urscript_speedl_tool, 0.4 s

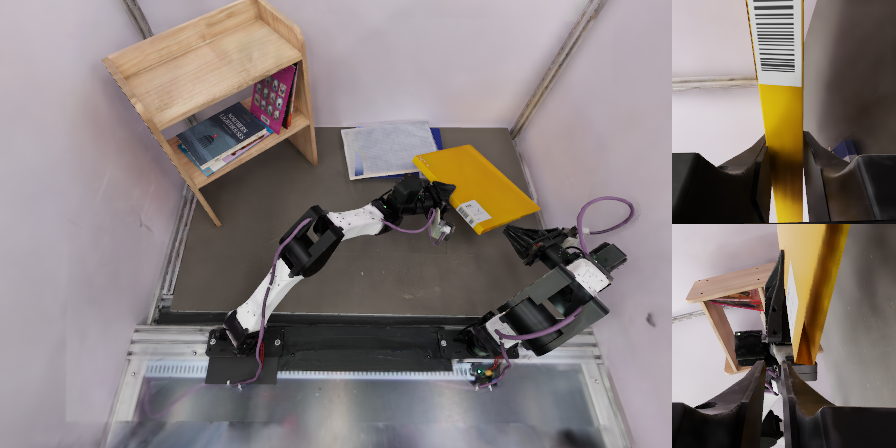R 427 761 397, -45 18 88, -7 97 -23, 12. L 314 806 546, 96 20 20, -16 97 -18, 19. Camera 938, -2 88 48, 100 2 0

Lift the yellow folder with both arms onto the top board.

speedl(in_tool([-0.002, 0.001, -0.017, 0.00, -0.01, 0.02]), a=5) # right
rq_move(220) # right
speedl(in_tool([-0.018, -0.105, -0.061, 0.05, -0.11, 0.13]), a=5) # left
rq_move(255) # left
